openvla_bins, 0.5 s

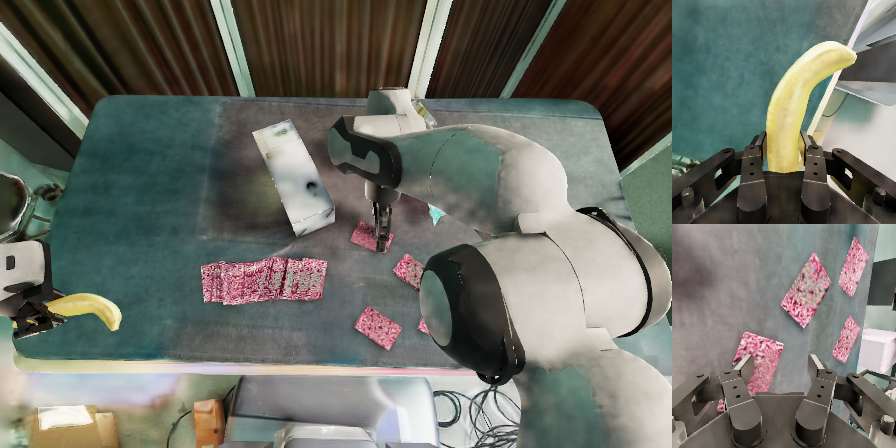R 100 35 888, 0 87 49, -2 49 -87, 60. L -504 150 697, 0 42 91, 34 85 -40, 35. Camera 856, 0 -41 -91

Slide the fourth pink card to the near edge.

110 163 107 128 138 151 181 128 128 128 128 128 128 104
